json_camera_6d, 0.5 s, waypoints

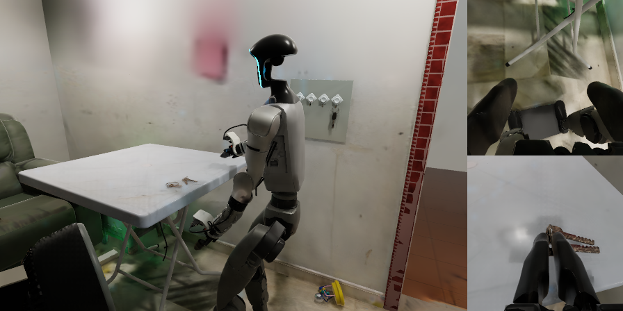R -45 -1 1343, -67 26 69, 67 -19 72, 2. L -111 321 1053, -45 58 68, 57 -41 72, 72. Camera 416, 0 -96 -27
{"right": {"position": [-0.045, -0.001, 1.343], "rotation": [-0.323, -0.945, 0.048, 0.667, -0.191, 0.720], "gripper": 0.002}, "left": {"position": [-0.111, 0.321, 1.053], "rotation": [-0.692, -0.707, 0.146, 0.566, -0.407, 0.717], "gripper": 0.072}}

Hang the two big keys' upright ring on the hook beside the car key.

{"right": {"position": [0.117, -0.097, 1.403], "rotation": [0.176, -0.934, 0.310, 0.737, 0.334, 0.588], "gripper": 0.000}, "left": {"position": [-0.110, 0.321, 1.053], "rotation": [-0.692, -0.707, 0.146, 0.567, -0.407, 0.716], "gripper": 0.072}}
